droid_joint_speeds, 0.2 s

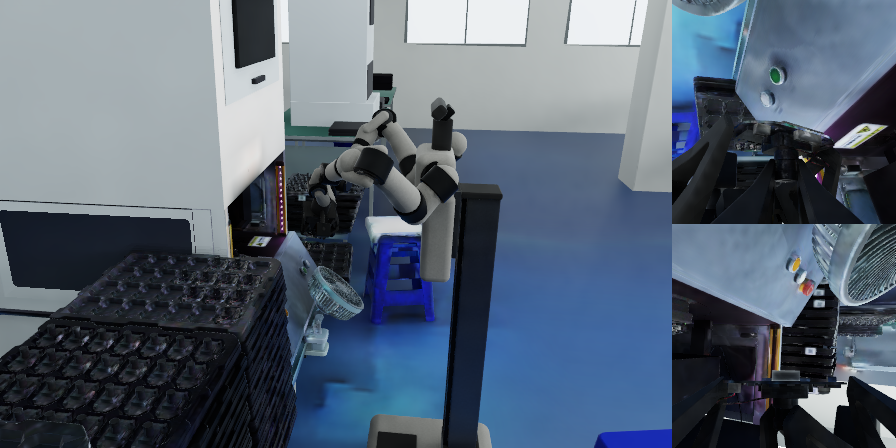R joints 44 149 60 -138 -82 12 8, 379 22 94, 27 82 -50, -96 28 -5, 76. L joints 42 145 84 -136 -66 -39 2, 379 21 111, 29 -40 -87, 92 36 15, 13. Camera 66 1790 782, 13 -93 -34, -99 -13 0

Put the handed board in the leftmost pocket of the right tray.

[-0.02, -0.01, 0.00, -0.01, 0.01, -0.01, -0.02, 0.42, 0.00, 0.00, 0.00, 0.00, 0.00, 0.00, 0.01, 1.00]
